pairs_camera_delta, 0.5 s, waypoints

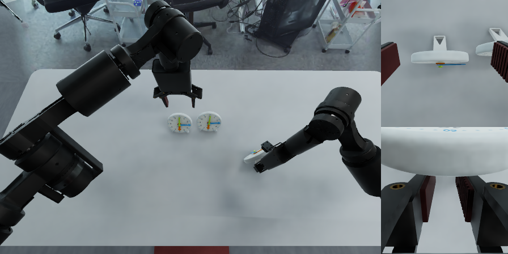R 252 142 736, -5 39 92, 86 -45 24, 22. L -35 -77 718, 6 35 93, 100 3 -8, 85. Camera 740, 1 -46 -89

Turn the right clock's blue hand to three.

R: position x=-30 y=-22 z=-24 rotation rx=+5.0 ry=-15.4 rz=-11.0 grip=-22 | L: position x=+49 y=+41 z=-50 rotation rx=+9.7 ry=+21.5 rz=+23.4 grip=+1
